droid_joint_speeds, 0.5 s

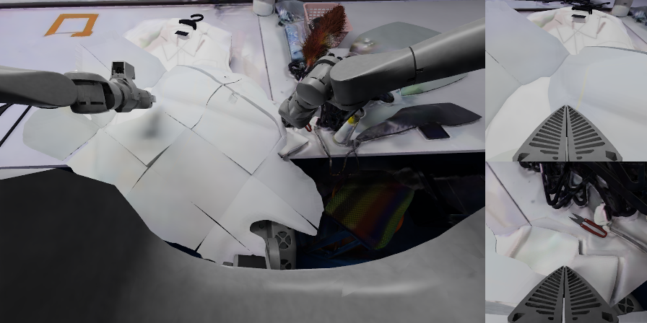R joints 19 -45 -127 -120 158 37 -48, 393 -137 71, 42 1 -91, -56 -78 -27, 0. L joints -39 73 153 -109 -105 -5 27, 475 377 120, 71 2 -71, 2 -100 0, 0. Base. Head 0 60. Camera -110 26 653, 50 1 -87, 0 -100 -1

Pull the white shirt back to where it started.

[0.00, 0.00, 0.00, 0.00, 0.00, 0.00, 0.00, 1.00, 0.07, -0.03, -0.01, 0.04, 0.01, -0.05, -0.03, 1.00, 0.000, 0.000, 0.000, 0.00, 0.00]
